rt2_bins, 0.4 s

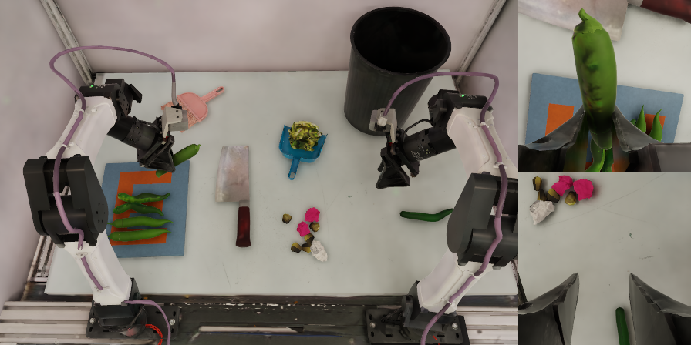R 301 -245 155, 4 71 -70, 93 -27 -23, 46. L 340 238 139, 3 -67 -74, -97 -21 15, 18. Camera -174 6 968, 51 3 -86, 2 -100 -2

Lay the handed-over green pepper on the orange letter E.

0 123 98 114 96 116 146 114 135 163 117 163 120 109 243
